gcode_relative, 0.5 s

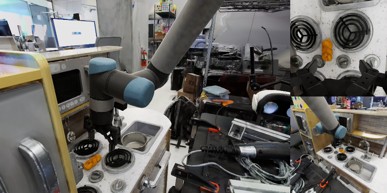R 640 90 116, 15 -1 -99, -99 4 -15, 85. Camera 291 439 482, 42 -83 -37, -89 -45 0

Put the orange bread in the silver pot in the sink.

G91 G1 X-0.3 Y2.1 Z-5.3 A0.2 B0.0 C-0.7 S84.9
